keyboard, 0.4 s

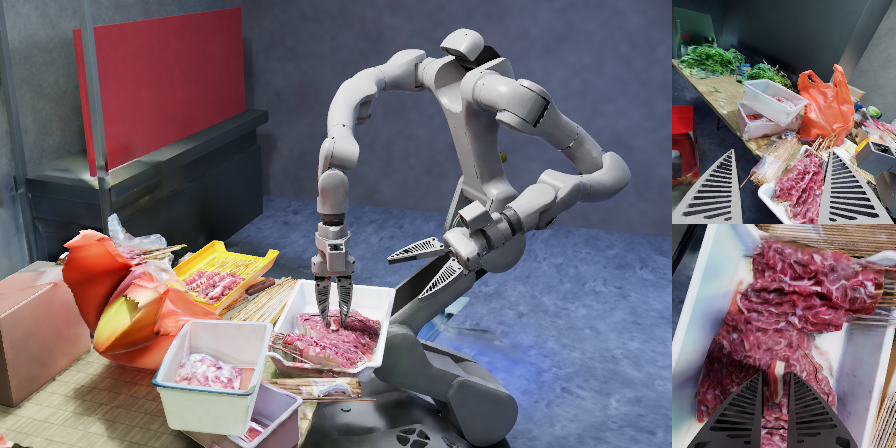R -5 822 1578, 1 99 -13, -100 0 -9, 34. L 149 626 1387, -87 37 -31, -43 -30 85, 116. Camera 874, 0 34 94, 100 0 0

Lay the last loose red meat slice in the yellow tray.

R> x10
